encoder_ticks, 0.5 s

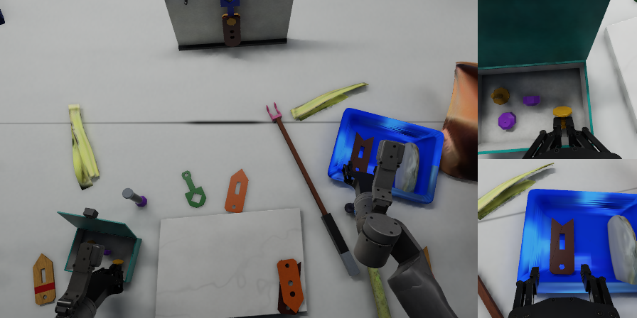R joints 61 34 -72 -67 98 24 -50, 676 -269 92, 71 -20 -67, -22 -97 6, 56. L joints -38 74 63 -109 -97 35 29, 435 321 31, 51 -9 -85, -16 -99 1, 7. Camera 451 8 864, 30 3 -95, 2 -100 -2
2742,2435,1227,1286,3164,2322,1478,56,1613,2895,2764,808,947,2449,2378,7

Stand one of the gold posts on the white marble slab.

2747,2525,1284,996,3470,2480,1213,56,1587,2948,2830,643,1474,2441,2269,0
